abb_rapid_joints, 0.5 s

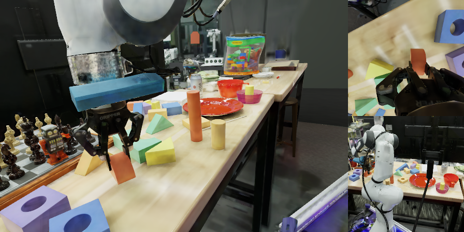R joints 21 22 41 -111 -17 125 69, 308 519 62, -2 -2 -100, -2 100 -2, 35. Camera -72 596 275, 82 -48 -32, -52 -85 -8
MoveAbsJ [21.2,21.8,41.1,-111.4,-17.1,125.5,69.1], vmax, fine, tool0;
g_MoveTo 35.2;

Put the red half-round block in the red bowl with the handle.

MoveAbsJ [9.0,0.1,40.9,-116.0,-0.2,116.4,48.4], vmax, fine, tool0;
g_MoveTo 0.3;
